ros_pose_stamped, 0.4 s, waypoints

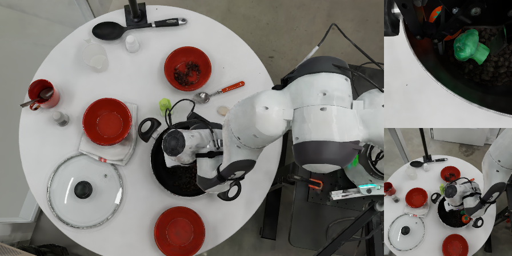R 462 52 39, -31 -7 -95, 87 -43 -25, 77. Camera 500 254 1437, 3 -21 -98, -98 -18 1
pose: {position: {x: 0.4618, y: 0.0518, z: 0.0388}, orientation: {x: -0.831, y: -0.532, z: 0.154, w: 0.054}}
gripper: {position: 0.0765}

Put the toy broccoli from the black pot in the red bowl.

pose: {position: {x: 0.4675, y: 0.0531, z: 0.0283}, orientation: {x: -0.830, y: -0.535, z: 0.150, w: 0.041}}
gripper: {position: 0.0315}
